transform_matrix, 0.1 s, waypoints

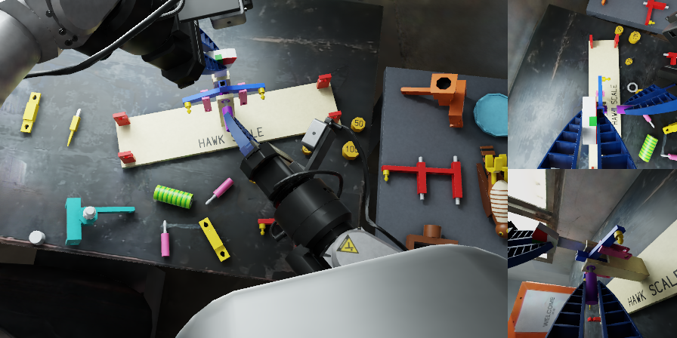R 426 -28 113, 91 37 -17, -2 -38 -92, 15. L 498 -23 184, 0 -50 -87, -100 3 -1, 15. Camera 126 7 869, 28 -7 -96, -23 -97 0
right matrix: 0.408 -0.021 0.913 0.426 -0.846 -0.383 0.370 -0.028 0.342 -0.923 -0.174 0.113; gripper: 0.015
left matrix: -0.030 -1.000 0.000 0.498 -0.867 0.026 -0.497 -0.023 0.497 -0.015 -0.868 0.184; gripper: 0.015

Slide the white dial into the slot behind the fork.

right matrix: 0.413 -0.011 0.911 0.426 -0.844 -0.381 0.378 -0.028 0.343 -0.924 -0.167 0.113; gripper: 0.000
left matrix: -0.035 -0.999 -0.002 0.498 -0.870 0.032 -0.493 -0.024 0.493 -0.016 -0.870 0.185; gripper: 0.000
